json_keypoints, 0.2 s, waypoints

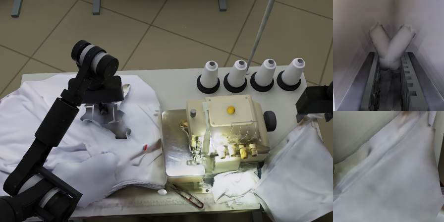R 482 -440 165, 1 0 -100, 0 -100 0, 80. L 565 193 118, 1 -2 -100, 3 -100 2, 12. Camera 57 13 1032, 47 -2 -88, -4 -100 0
{"right": {"points": [480.3, -439.1, 284.6, 481.8, -389.6, 164.4, 481.9, -489.6, 164.9]}, "left": {"points": [563.9, 194.7, 238.2, 565.5, 177.0, 118.5, 564.7, 208.6, 118.0]}}

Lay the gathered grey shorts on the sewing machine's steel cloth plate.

{"right": {"points": [481.3, -436.9, 284.8, 482.9, -387.4, 164.6, 483.0, -487.4, 165.1]}, "left": {"points": [563.7, 194.9, 237.9, 565.2, 183.0, 118.1, 564.7, 202.9, 117.8]}}
